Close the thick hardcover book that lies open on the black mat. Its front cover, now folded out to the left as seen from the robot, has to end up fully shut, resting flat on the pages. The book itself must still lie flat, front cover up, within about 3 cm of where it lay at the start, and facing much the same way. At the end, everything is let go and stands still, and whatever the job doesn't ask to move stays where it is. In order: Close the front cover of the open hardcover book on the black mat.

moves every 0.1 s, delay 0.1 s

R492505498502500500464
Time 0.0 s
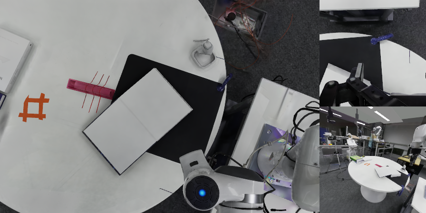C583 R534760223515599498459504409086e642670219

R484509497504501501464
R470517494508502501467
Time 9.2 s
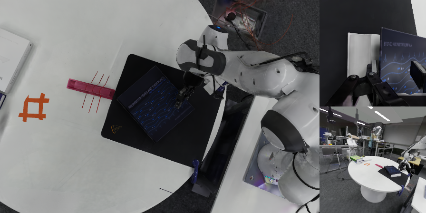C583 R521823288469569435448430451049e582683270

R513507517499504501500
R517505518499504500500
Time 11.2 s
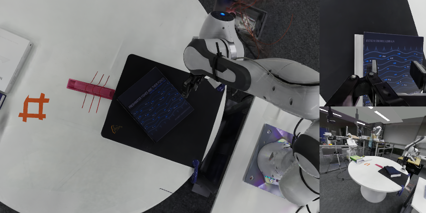C583 R528801296480582447436448443049e595671255

hold
R500501503
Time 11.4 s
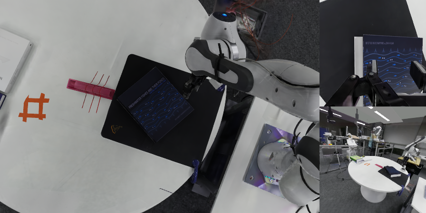C583 R529800296480582447435448444049e596670254

R499502503
R499503503
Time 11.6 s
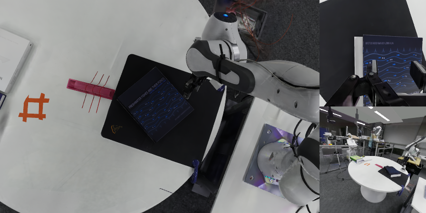C583 R529799296479583448435449444049e597670254

R499503502
R499502502
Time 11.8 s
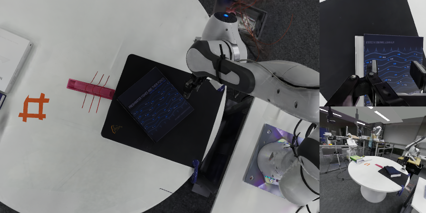C583 R529800296479583448435449444049e597670254

R499502501
R499502501
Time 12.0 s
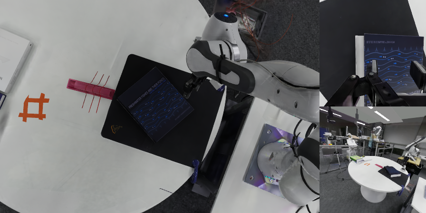C583 R529800296479583449435449444049e597670254

R499502501
R499502501
R499502501
R499501501
R498501501
R498500501
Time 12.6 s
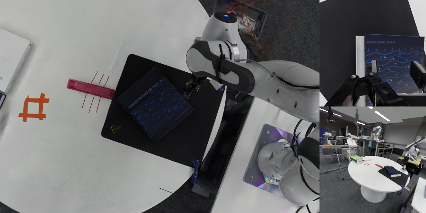C583 R529800296479583449435449444049e597670254

R498500501
R498499501
R498499502
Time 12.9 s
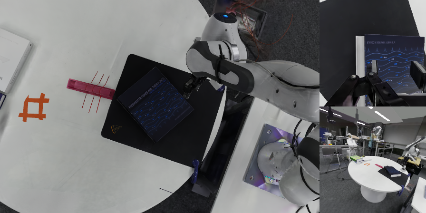C583 R529800296479583448435449444049e597670254

R499499502
hold
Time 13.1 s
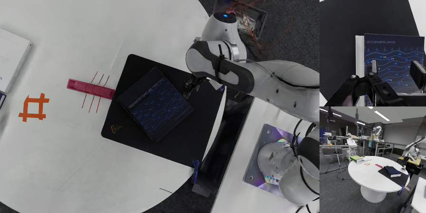C583 R529800296479583449435449444049e597670254

hold
hold
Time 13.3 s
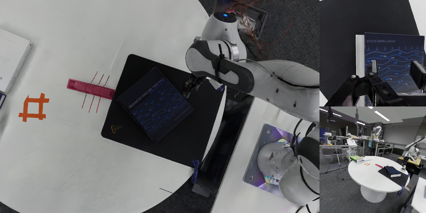C583 R529800297479583449435449444049e597670254

done
